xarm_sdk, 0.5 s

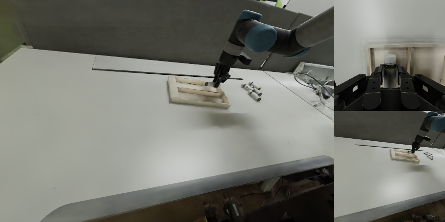R 675 -34 56, 0 0 -100, -98 19 0, 22. Camera 164 428 371, 67 -31 -67, -24 -95 20
arm.set_servo_cartesian([675.1, -34.1, 56.0, -179.9, 0.1, -101.1])
arm.set_gripper_position(222)

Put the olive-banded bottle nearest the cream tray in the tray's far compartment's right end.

arm.set_servo_cartesian([674.2, -35.1, 34.2, -180.0, 0.1, -101.3])
arm.set_gripper_position(2)
